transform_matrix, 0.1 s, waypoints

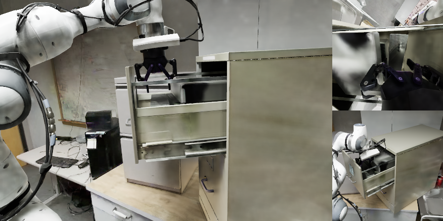R 427 -133 658, 13 1 -99, -59 80 -7, 72. Camera -168 -555 750, 81 54 -23, 54 -84 -6
matrix: -0.797 -0.590 0.126 0.427 -0.594 0.804 0.010 -0.133 -0.107 -0.067 -0.992 0.658; gripper: 0.072

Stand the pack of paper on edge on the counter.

matrix: -0.796 -0.592 0.126 0.427 -0.596 0.803 0.009 -0.133 -0.106 -0.068 -0.992 0.656
